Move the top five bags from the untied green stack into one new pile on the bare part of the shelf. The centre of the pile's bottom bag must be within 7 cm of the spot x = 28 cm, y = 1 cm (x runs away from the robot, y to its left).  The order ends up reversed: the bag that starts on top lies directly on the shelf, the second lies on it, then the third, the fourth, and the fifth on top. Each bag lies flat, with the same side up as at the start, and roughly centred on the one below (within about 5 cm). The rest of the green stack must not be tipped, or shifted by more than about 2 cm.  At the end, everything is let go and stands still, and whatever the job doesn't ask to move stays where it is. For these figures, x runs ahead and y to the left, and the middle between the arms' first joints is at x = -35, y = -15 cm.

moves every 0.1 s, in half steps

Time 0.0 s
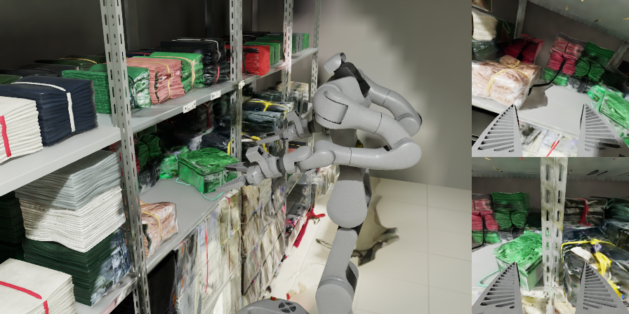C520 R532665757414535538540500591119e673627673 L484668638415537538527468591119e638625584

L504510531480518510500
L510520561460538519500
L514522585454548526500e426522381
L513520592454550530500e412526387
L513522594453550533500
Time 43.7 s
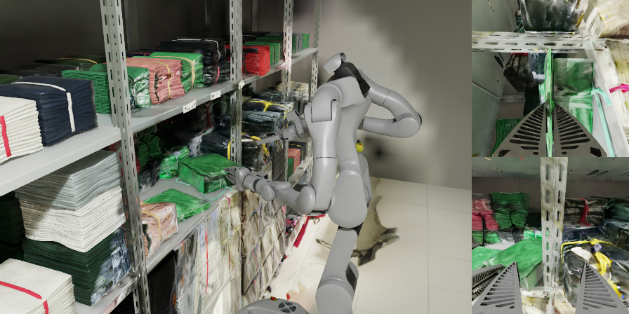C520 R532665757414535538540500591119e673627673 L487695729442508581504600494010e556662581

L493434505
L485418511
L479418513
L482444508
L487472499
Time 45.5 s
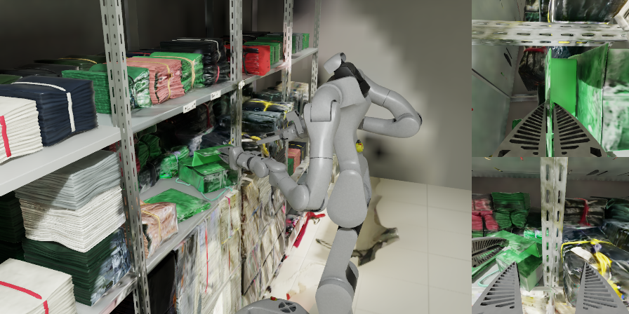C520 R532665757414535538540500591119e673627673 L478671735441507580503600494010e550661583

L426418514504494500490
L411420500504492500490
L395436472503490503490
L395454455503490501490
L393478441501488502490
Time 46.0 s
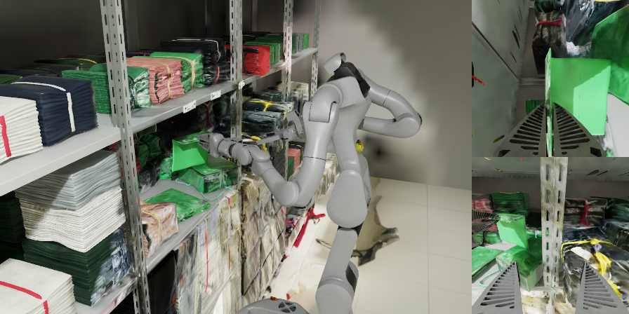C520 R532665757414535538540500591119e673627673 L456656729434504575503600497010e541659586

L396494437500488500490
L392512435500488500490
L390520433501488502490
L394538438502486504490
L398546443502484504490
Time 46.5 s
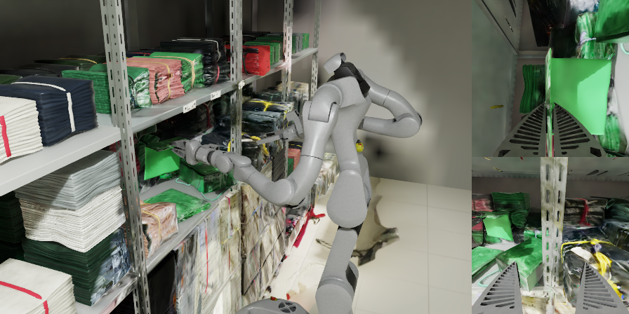C520 R532665757414535538540500591119e673627673 L425659710424502565501600498010e536655582

L420564444503488501490
L440568445503492501490
L484576442
L519576436
L556582437
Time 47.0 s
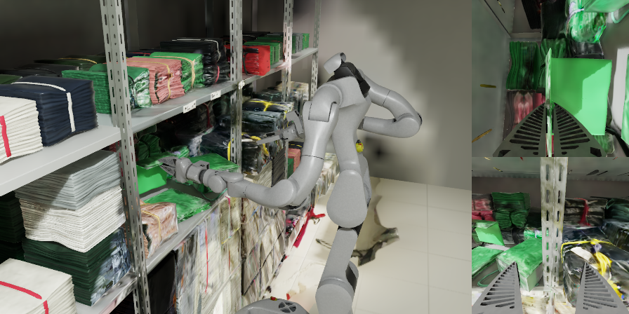C520 R532665757414535538540500591119e673627673 L417673694420499560499600500010e538654578

L577582442
L586578447
L586580447
L584578447498502494490
L584574447497502493490
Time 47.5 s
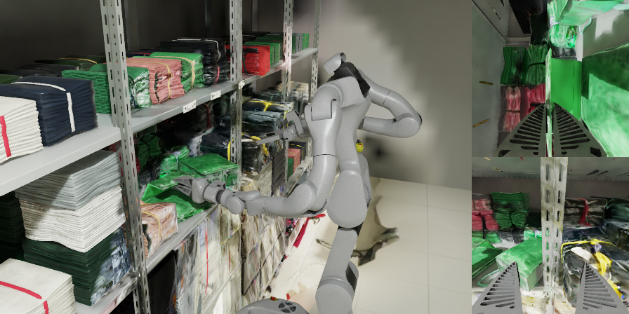C520 R532665757414535538540500591119e673627673 L435690680420500560500600499010e552653568

L581568449493502488490
L577568450489502483490
L561570459487500479490
L549572467484500478490
L530560479485500480490
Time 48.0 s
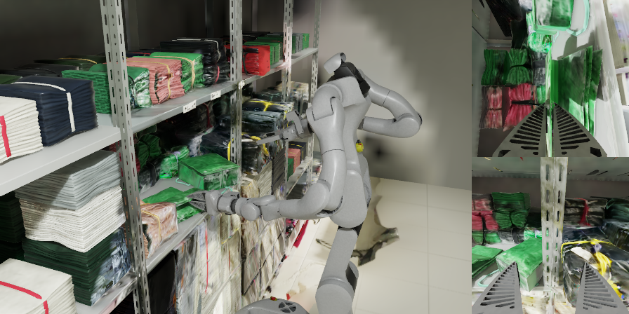C520 R532665757414535538540500591119e673627673 L449704671422517560513598489010e560649559

L519550488489500483490
L508528494495500489490
L506512498
L504506498
L506506500
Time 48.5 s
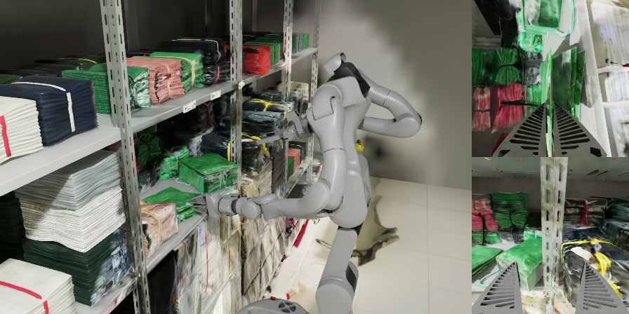C520 R532665757414535538540500591119e673627673 L450709669423524559519597485010e560647558

L504506500
L504506500
L504504500
L503504501
hold
hold
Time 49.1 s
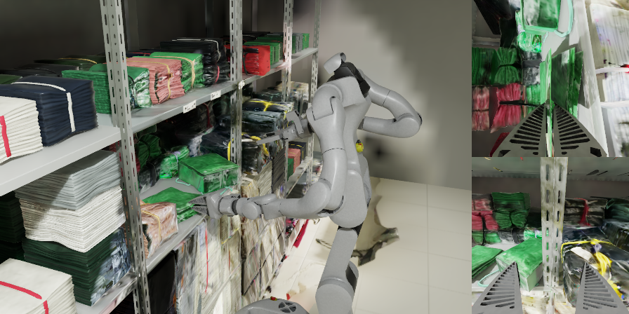C520 R532665757414535538540500591119e673627673 L451709669423524559519597485010e560647557

hold
L501498502500500500515
L500494500500500500515
L515488489501500502517
L529488477500500500507
L547488463498500501508
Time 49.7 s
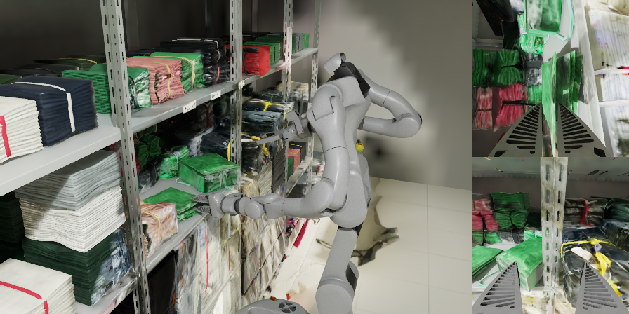C520 R532665757414535538540500591119e673627673 L454707667423524559519597486027e562645555

L556486453498500501506
L570486497490506491517
L578482546481512482515
L572468583479514481521
L568466595479514481515
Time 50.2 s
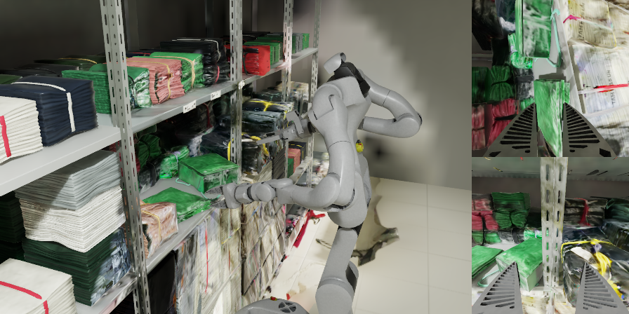C520 R532665757414535538540500591119e673627673 L473704675433542561530591471051e564641551

L549460607481514482520
L533458616482514484514
L518458620484512487518
L509456624485512489512
L502460625486510488516
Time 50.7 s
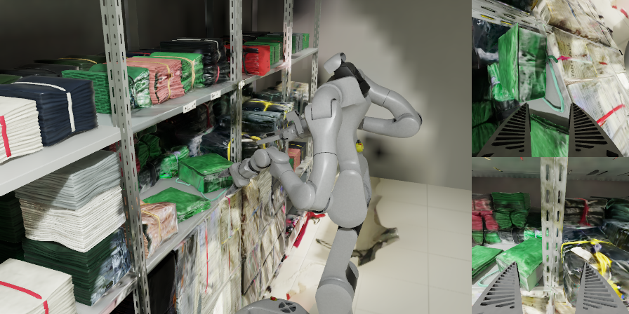C520 R532665757414535538540500591119e673627673 L485702699449562559539578452075e551653568

L498466624489510489511
L494474615491508493512
L491480603491508495508
L492488584496506495508
L490490569497504497505
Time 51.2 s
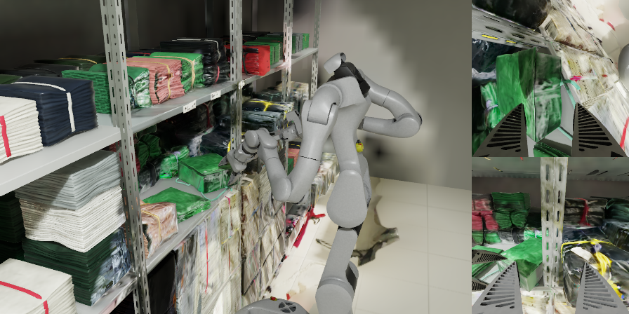C520 R532665757414535538540500591119e673627673 L487700726460572556542569441093e537660597

L497496538
L494492518
L495496504
hold
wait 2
L483512527500504500500
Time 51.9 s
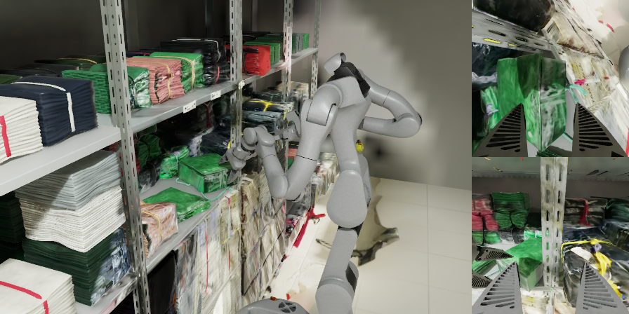C520 R532665757414535538540500591119e673627673 L486700730461573556542568440093e534660603

L468524553500510500500
L469530550501506502500
L475528532
L490528517e488494507
L496524506e487492499
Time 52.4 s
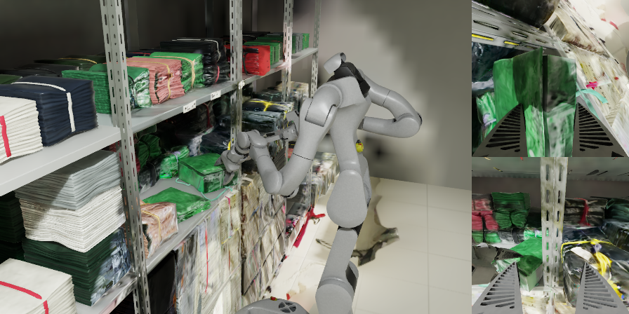C520 R532665757414535538540500591119e673627673 L481705739462572558538570439095e530658607

L501520493
L505516485
L514514472
L522514460
L527516452
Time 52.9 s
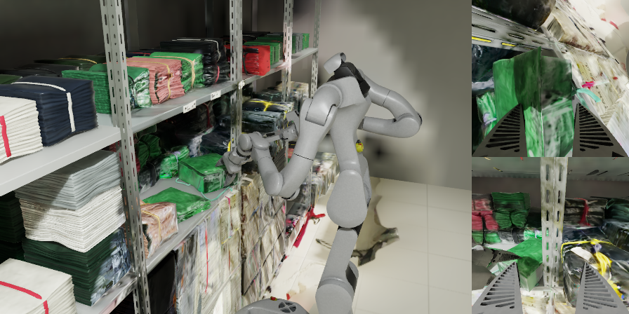C520 R532665757414535538540500591119e673627673 L482706737461571559537570440096e531658604

L530516448
L529518451e507498456
L526518454e505494459
L520514465
L518512475
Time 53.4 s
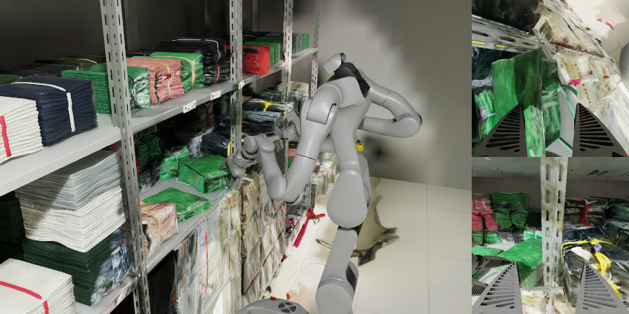C520 R532665757414535538540500591119e673627673 L487706728461571558538570439096e534658594

L512502486513500505500
L506492493528500514500
L507496491538500523487
L511500491544500527487
L511508489544500527473
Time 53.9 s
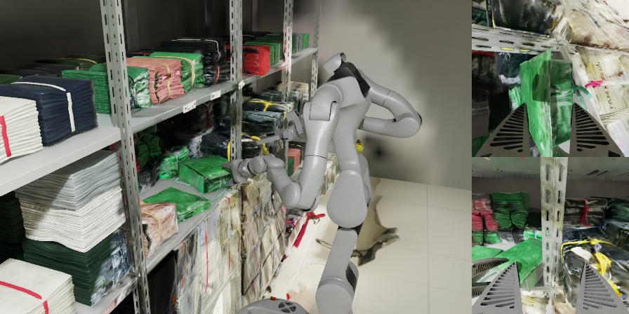C520 R532665757414535538540500591119e673627673 L487700729450541576521591465077e544658581

L507508491544500527480
L502506495538500523477
L500506500535500520488
L502498504522500512469
L501494502510500504477
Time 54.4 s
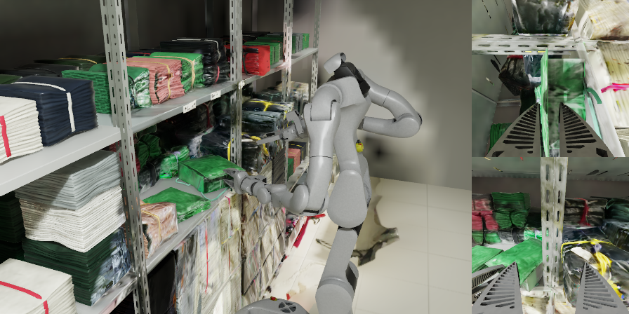C520 R532665757414535538540500591119e673627673 L487699729446508584504600492028e550660580

L499488503504500500465
L498494501502500499478
L498492501500498500490
L497488499500498500490
L494460502502500499490
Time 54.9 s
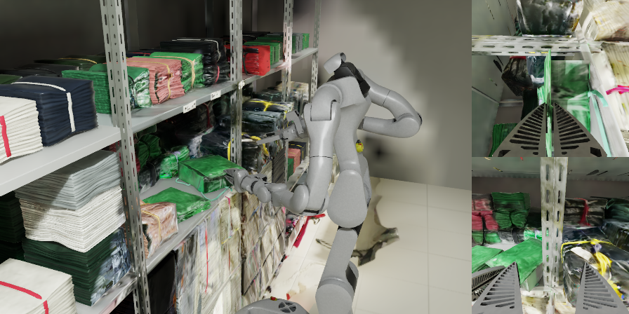C520 R532665757414535538540500591119e673627673 L487696730446508584504600493010e550660580

L491434504
L485420511
L483418516
L484444509
L487472501
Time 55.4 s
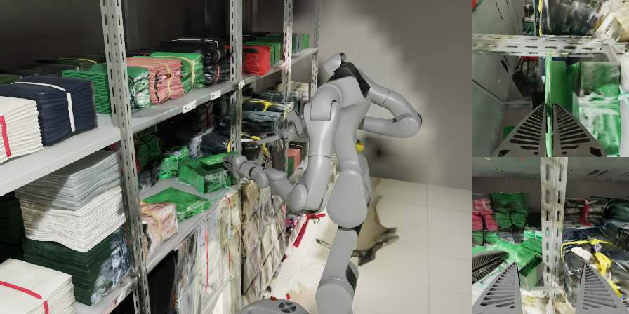C520 R532665757414535538540500591119e673627673 L486682733447508584505600494010e548659579

L492494497
L492494497
L491494495
L491496495
L495496498
L496496500
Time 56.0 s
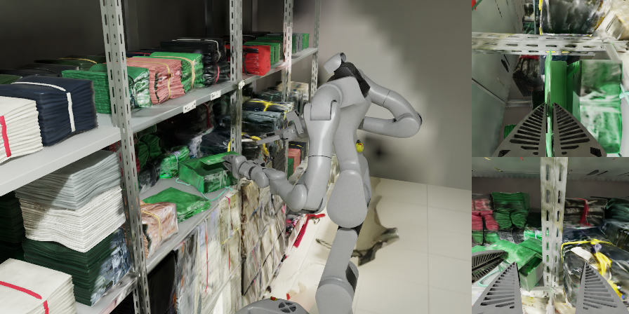C520 R532665757414535538540500591119e673627673 L485682732446507584504600494010e548659579

L497498499
hold
hold
L485474511501498502490
L472448521
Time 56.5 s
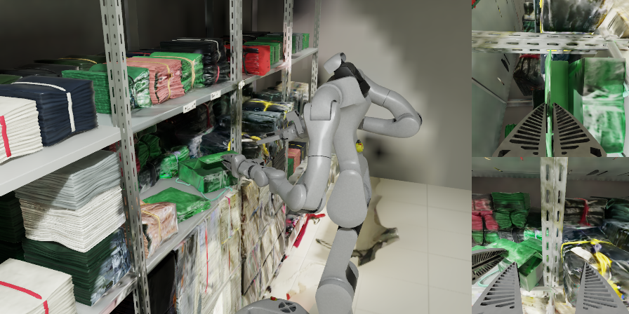C520 R532665757414535538540500591119e673627673 L483680733446507584504600494010e547659580

L457426527503496501490
L448420526503494501490
L428420510503492501490
L412420496503492503490
L399442471503488503490
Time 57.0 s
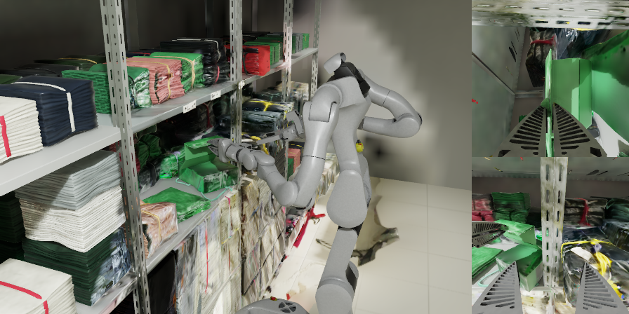C520 R532665757414535538540500591119e673627673 L465662735440505580503600496010e540658584

L394460453503486501490
L391486437500486500490
L387498428500484500490
L390510429500484500490
L391516431500486500490
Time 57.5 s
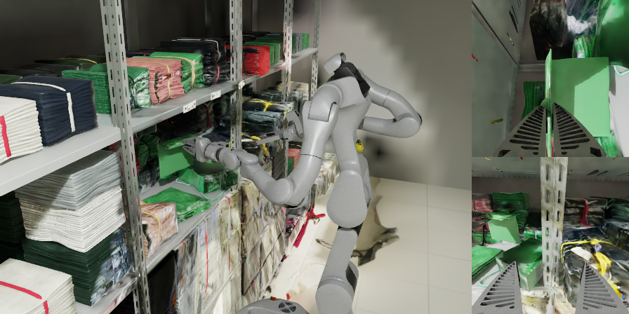C520 R532665757414535538540500591119e673627673 L437658718429504570503600498010e535654581

L392524435501484502490
L394528438502482504490
L416544440503486503490
L434554436503490503490
L484570437
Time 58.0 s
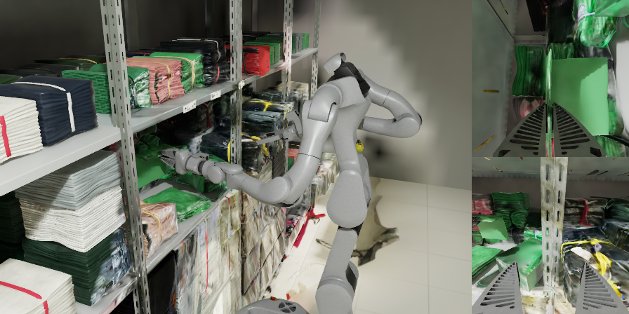C520 R532665757414535538540500591119e673627673 L415665701420499561499600501010e533652580

L522576434
L561584440
L578584443
L586580447
L584578443498502494491
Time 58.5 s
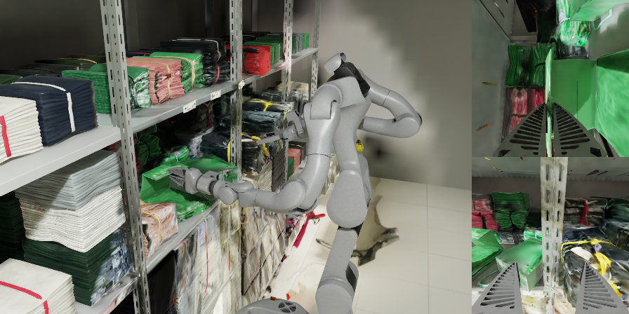C520 R532665757414535538540500591119e673627673 L427680687420498560498600501010e543652571

L583576444497502493490
L582574446497502493490e562494461
L579572450493502488491e559486460
L580572453489502483491
L567570463485502480490
